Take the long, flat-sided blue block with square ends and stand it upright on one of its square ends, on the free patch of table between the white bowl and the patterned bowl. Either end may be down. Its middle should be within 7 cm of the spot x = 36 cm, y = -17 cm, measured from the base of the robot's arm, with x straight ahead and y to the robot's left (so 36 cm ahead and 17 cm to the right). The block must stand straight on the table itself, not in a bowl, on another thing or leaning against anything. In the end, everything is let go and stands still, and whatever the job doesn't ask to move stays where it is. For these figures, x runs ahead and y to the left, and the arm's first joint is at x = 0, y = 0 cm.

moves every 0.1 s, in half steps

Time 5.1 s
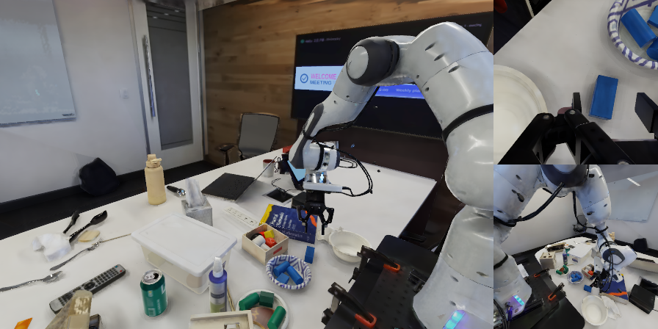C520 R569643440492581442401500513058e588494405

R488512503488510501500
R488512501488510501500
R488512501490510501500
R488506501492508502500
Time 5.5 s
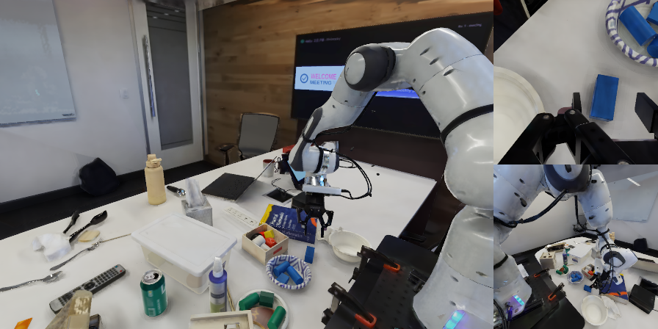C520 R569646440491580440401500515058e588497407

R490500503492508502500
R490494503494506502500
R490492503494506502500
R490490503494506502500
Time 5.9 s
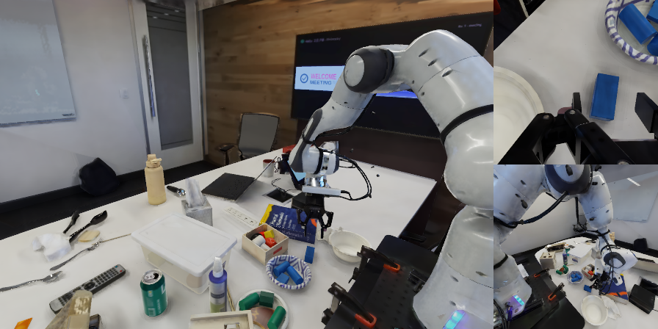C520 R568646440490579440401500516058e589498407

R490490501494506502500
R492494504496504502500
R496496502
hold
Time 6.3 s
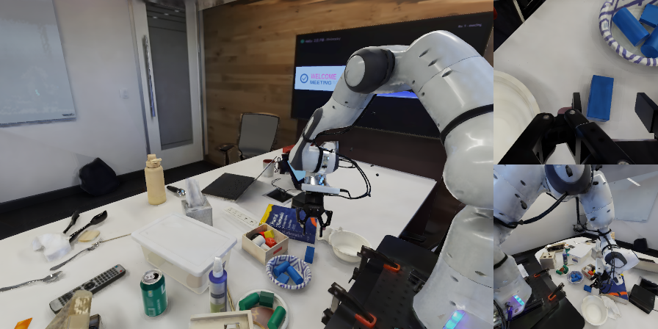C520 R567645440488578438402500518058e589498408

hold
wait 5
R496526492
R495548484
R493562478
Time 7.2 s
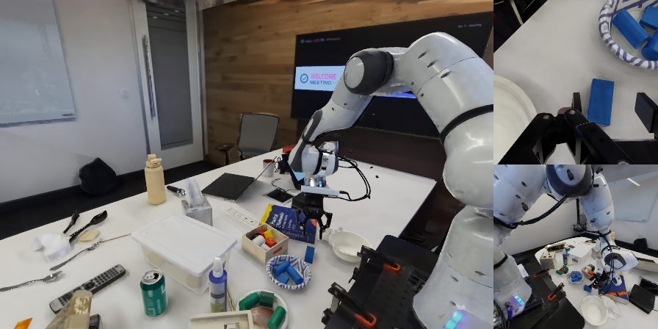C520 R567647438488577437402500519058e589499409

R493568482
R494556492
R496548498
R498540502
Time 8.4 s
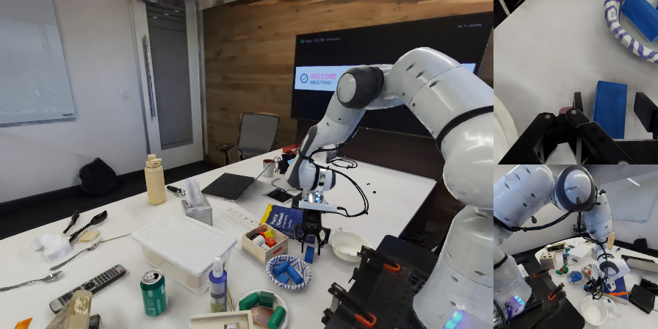C520 R566660433488576436402501519052e587508412

R500512508506498502491
R502510508506498502500
R502510508506498502500
R502510506506498502500
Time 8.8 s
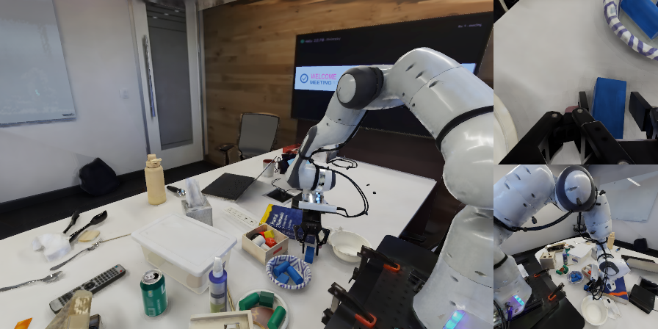C520 R565661434488577437402500519047e587508412

R502508502
R502504498
hold
R500498496
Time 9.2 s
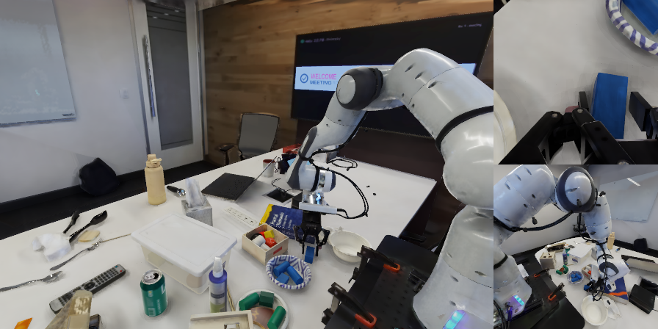C520 R566662434488578438402500518047e587509412

R500496496500500500460
R502496496500500498460
R502496496500500498460
R502496496500500498465
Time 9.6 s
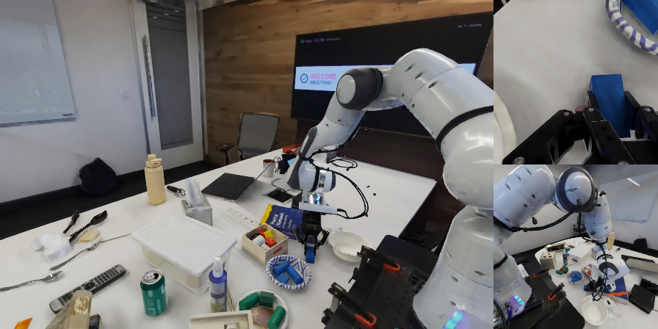C520 R565662434488578438402499518030e587509412

R502496498500500498470
R502496498500500498470
R502496498500500498470
R502496498
hold
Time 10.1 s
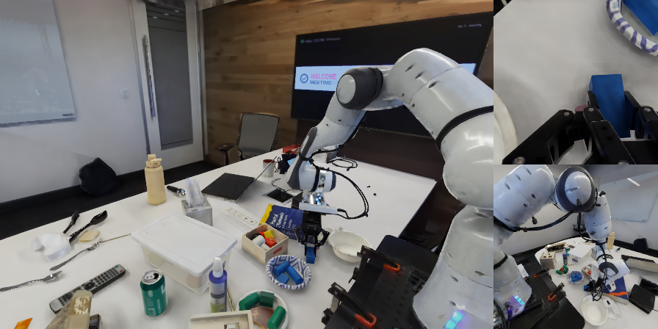C520 R566662434488577438402500518030e587509412

hold
hold
hold
hold
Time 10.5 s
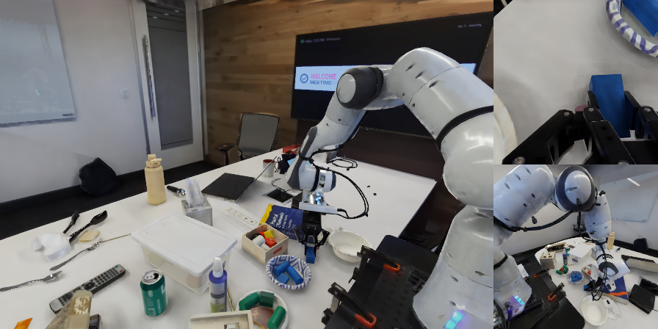C520 R565662434488578438402500518030e587508412

hold
hold
hold
hold
R504496498504504496490
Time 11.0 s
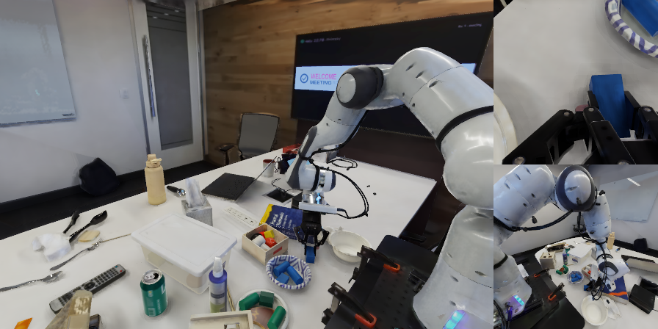C520 R566662434488578438402500519030e587508411

R506490496510506491490
R506484494521514483490
R506478490527518477490
R505474486533522474490
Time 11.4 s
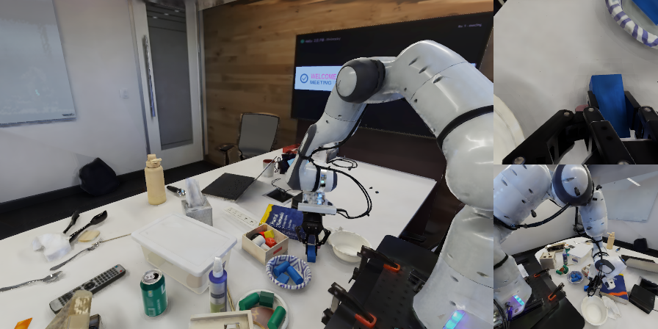C520 R567661435492585447403507525030e584503408

R505472482535524472490
R507472480535526472490
R509474478535526472490
R511476479535526472490
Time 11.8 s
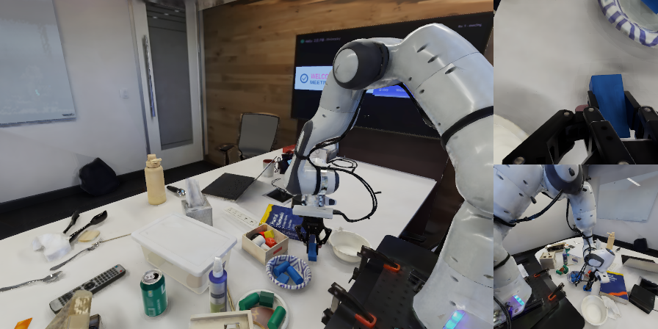C520 R568658433501594465409515539030e577494400

R513478481535526472490
R513480481535526472490
R513482483535526472490
R513484483535526472490
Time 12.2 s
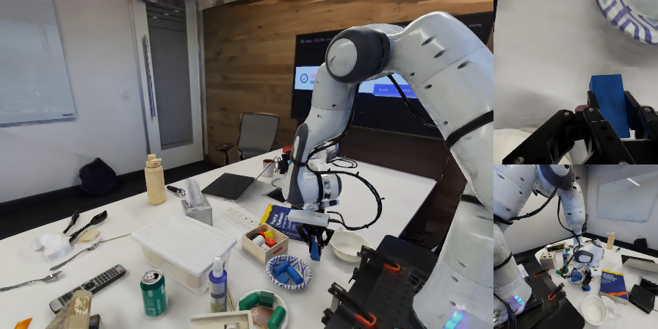C520 R570656431512598482418520554030e567490390

R513486485537526472490
R513488485537526472490
R515492487538526470490
R517498489538526470490
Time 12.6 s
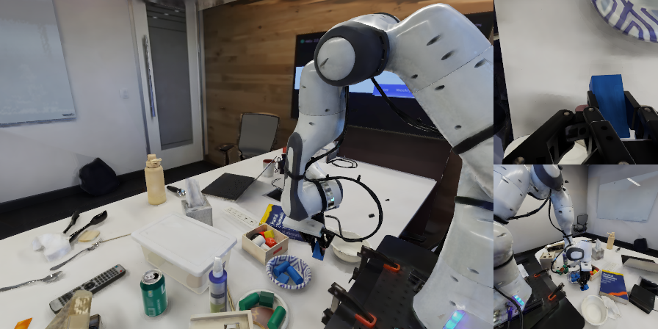C520 R571652427525597498430520568030e555490375

R518504493538524468490
R520508497538524468490
R522510499540522466490
R522512499540522464490
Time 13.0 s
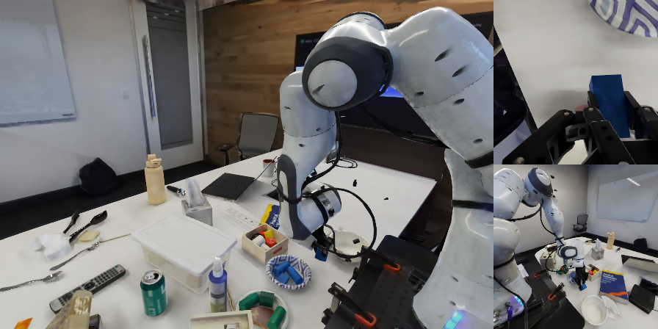C520 R573651425539591511442515580030e543497356

R524514497538524464490
R522514497538524464490
R520516501536524464490
R511516511525516473490
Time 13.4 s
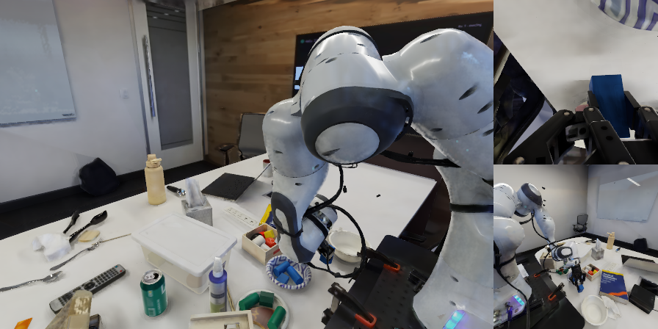C520 R576651421555581522454507589030e535509336

R509520512525516473490
R512520509525520471490
R510520508519518477490
R506520508519514475490
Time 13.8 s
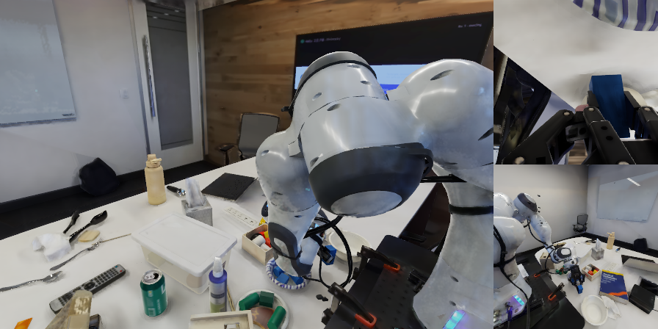C520 R577651421565572526463500593030e534520324

R508522506519514475490
R506520506515512479490
R503518510509506484490
R503516510503502488490
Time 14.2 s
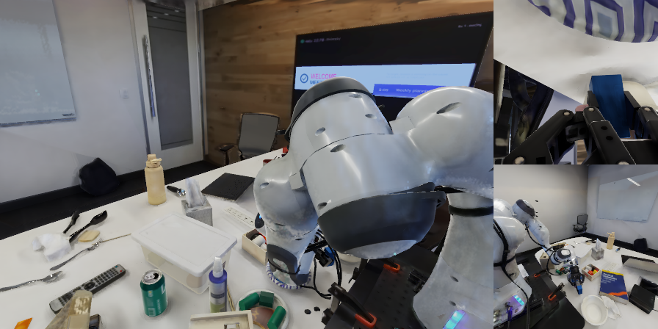C520 R578652421570565529467493594030e534527319

R506512508499502490490
R504510506496502492490
R502510502494502492490
R502512502494500494490
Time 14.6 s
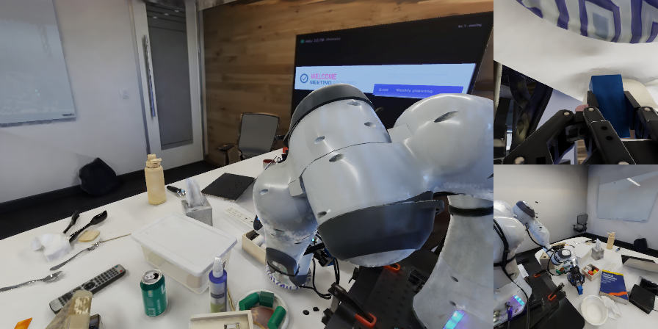C520 R578653421572563528468494595030e534529318

R502512502496500496490
R504508502
R504506500
R502504498
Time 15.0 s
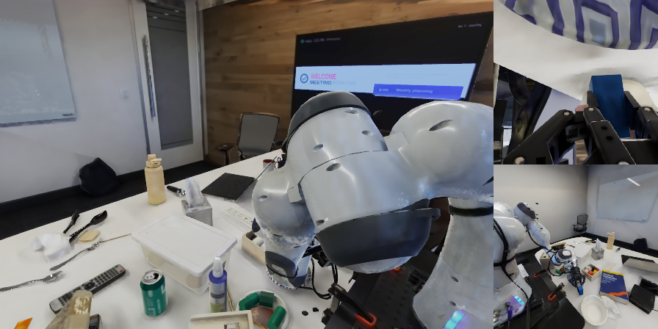C520 R578653422573562528468495595030e533531319

R500504496
R498504494
R498502494
R498502494
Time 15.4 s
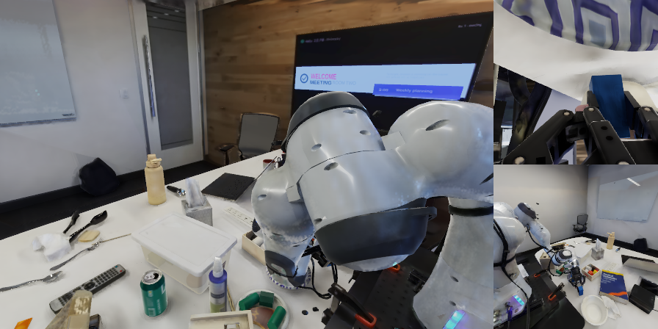C520 R578654422573562528468496595030e533531319

R498500494
R498500496
hold
hold
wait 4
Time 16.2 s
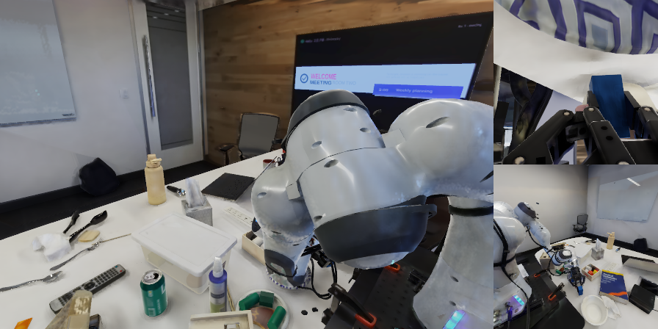C520 R578654422573563527468496595030e533531320

hold
R504508500
R502516500
R502522500500500498490
R500526504
R496526508
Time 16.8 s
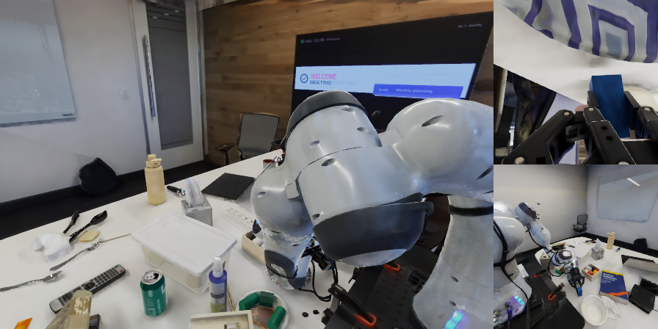C520 R579656420573563526469498595030e533531320

R495526512
R497526514
R499526516
R499522516
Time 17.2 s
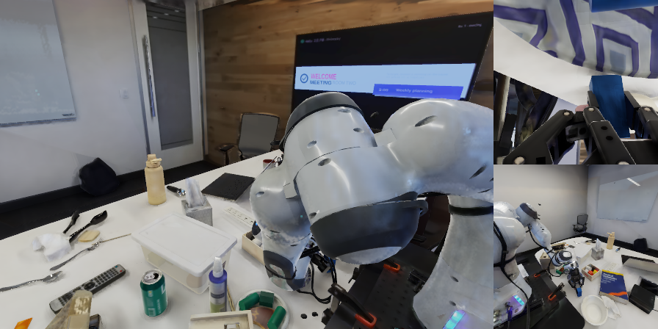C520 R578658419573564525469499595030e533531322

R499518518506498498490
R499514518506498498490
R499512516506498498490
R499512516506498498490
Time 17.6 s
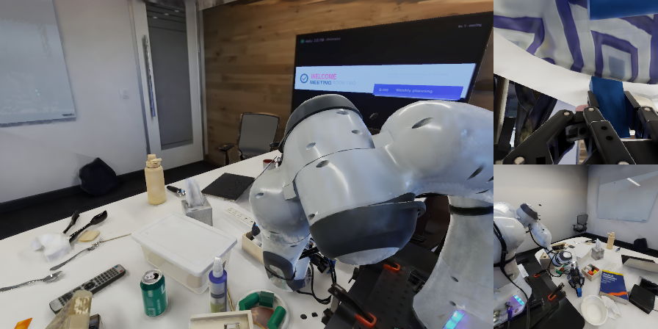C520 R578659420573564525469499595030e532532322

R499510516506498498490
R501510514506498498490
R501508510
R502504506
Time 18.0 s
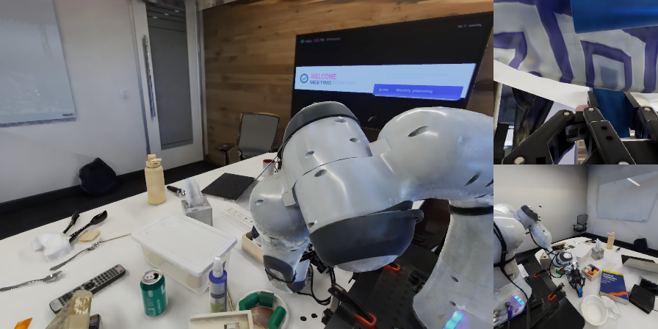C520 R578660421574563526468498595030e532535322

R500502504
hold
R496498500
R496498500
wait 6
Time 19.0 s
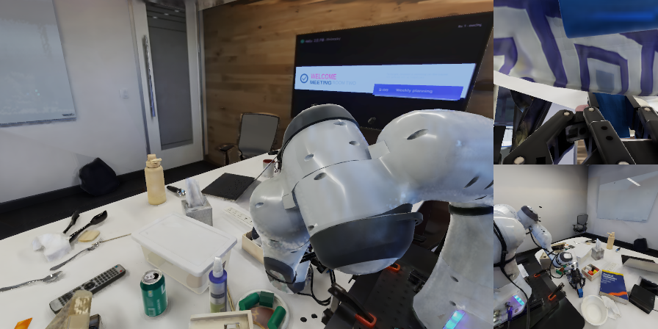C520 R578660422573562527468497595030e532535322

R498498498500500500528
R500498498500500500528
R500498496500500500528
R502498496498500500521
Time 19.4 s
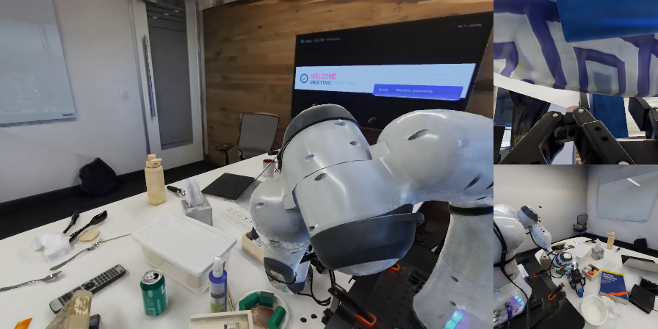C520 R578660422573563528467496594050e532535322

R504498496498502500512
R504498496
R504498496
R504498496
R504498496
R504498496
R504498496
R504498496
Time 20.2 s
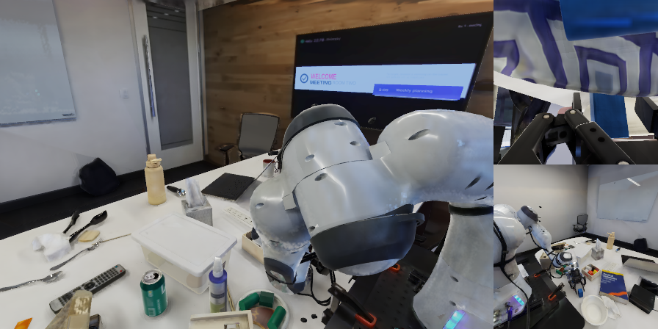C520 R578660422573562528467496594058e532535322

R502498496
R490472494
R479448489
R465410486498500500530
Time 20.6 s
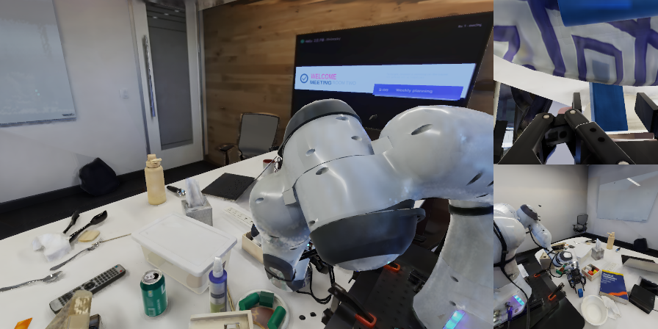C520 R577658422573563527469496595059e533532321

R457380482498498498530
R461374478498498498528
R469380474498498498519
R483418479498498498510
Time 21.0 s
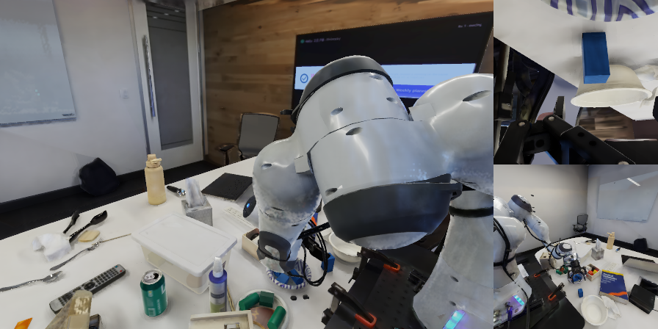C520 R571641420573563526469496595088e535521316

R493452486
R500478492
R502488498500496496500
R500490502500494496500
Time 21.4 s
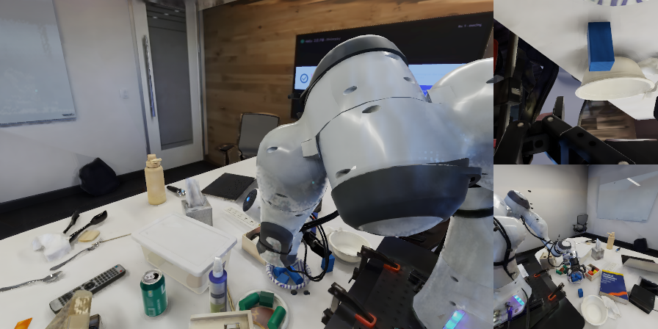C520 R571638419573564525470497595088e537517315

R496492502502496496500
R494492502
R496494502
R498496504
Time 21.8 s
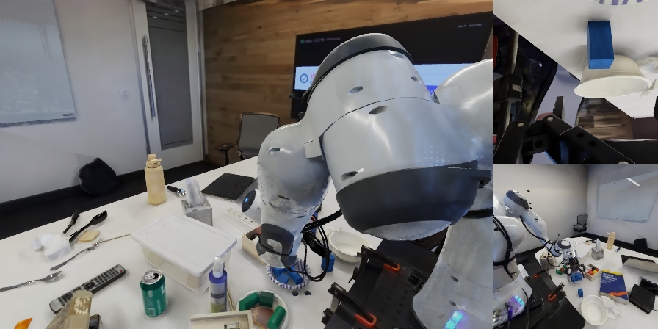C520 R570637418573563526468497595088e537517313

R502500506
R502500506
R502502504
R502502504
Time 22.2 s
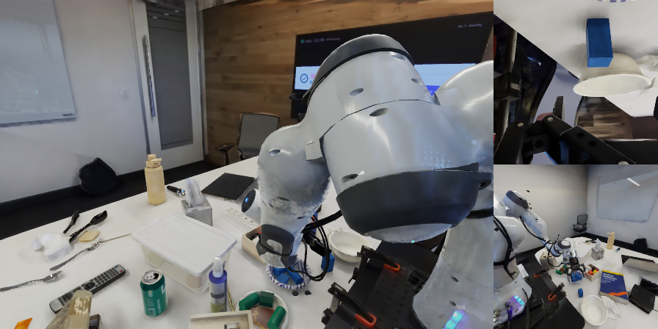C520 R571637419573562527468497595088e537517313

hold
R498502502
R496502500
R496504500
R496504500
R496504500
R496502500
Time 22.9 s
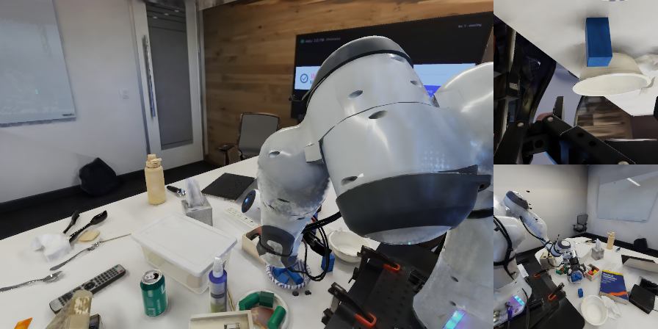C520 R571637419574562527468497595088e537517313

hold
hold
hold
hold
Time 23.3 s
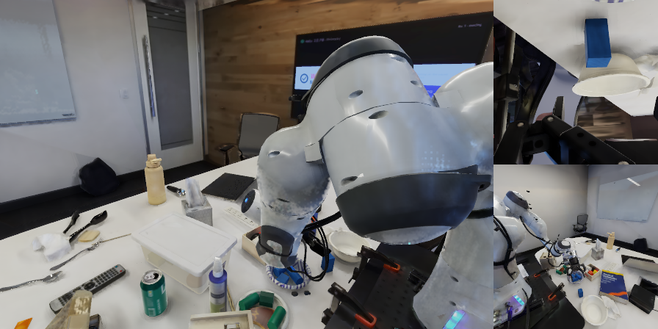C520 R570637419573562527468496595088e537517313

hold
hold
hold
hold
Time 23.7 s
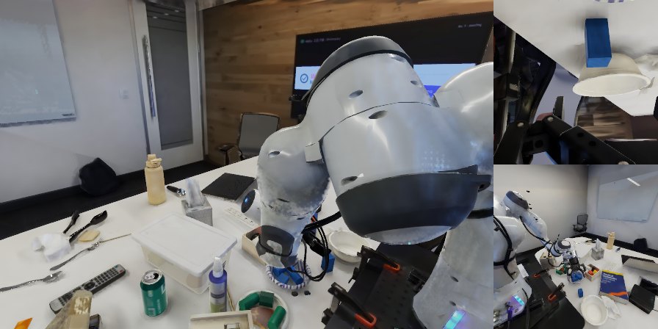C520 R570637419573562527468496595088e537517313

done
